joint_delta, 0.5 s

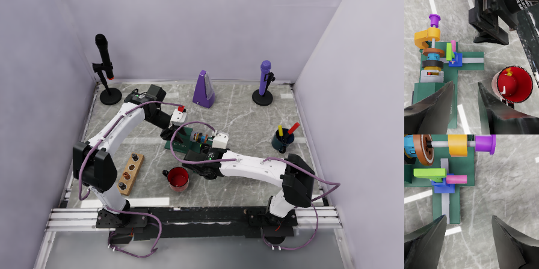R joints 67 94 69 -60 47 81, 209 -65 133, 70 -22 -68, -28 -96 2, 63. L joints -24 99 89 -69 58 75, 269 60 225, -24 -83 -51, -96 27 1, 35. Camera -165 17 978, 51 -4 -86, -2 -100 3

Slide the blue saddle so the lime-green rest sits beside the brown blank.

R499488498503512493499 L500500500500500500501
